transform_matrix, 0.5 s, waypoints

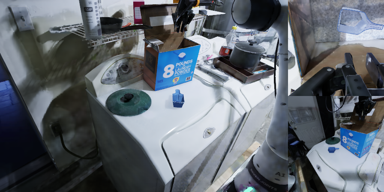R 667 -227 318, 13 -1 -99, 23 97 2, 25. Camera 6 527 563, 65 -49 -58, -60 -80 2
matrix: -0.964 0.234 0.125 0.667 0.234 0.972 -0.012 -0.227 -0.125 0.018 -0.992 0.318; gripper: 0.025

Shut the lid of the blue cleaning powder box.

matrix: -0.967 0.217 0.133 0.682 0.215 0.976 -0.028 -0.225 -0.136 0.001 -0.991 0.337
